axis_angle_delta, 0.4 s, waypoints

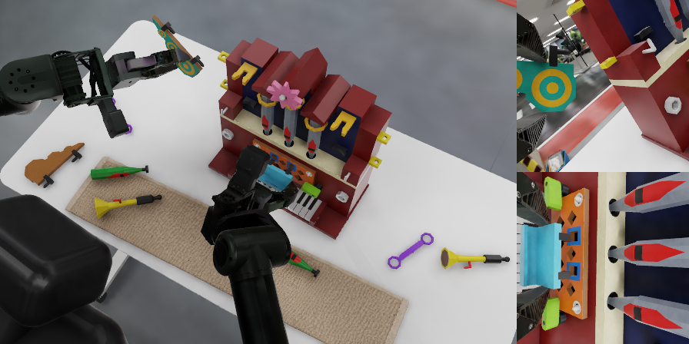R 553 -52 99, 81 -3 -58, -4 -100 0, 72. L 629 232 234, 83 -44 -35, -2 59 -80, 60. Camera 5 -327 1204, 42 25 -87, 51 -86 0

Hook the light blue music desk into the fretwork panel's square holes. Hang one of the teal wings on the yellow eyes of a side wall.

right position: -0.2 0.2 -0.1; rotation: 0.68 0.68 -0.27 0.4; gripper: 6.1
left position: -0.2 -2.6 1.4; rotation: 1.00 -0.09 -0.02 27.3; gripper: 4.9
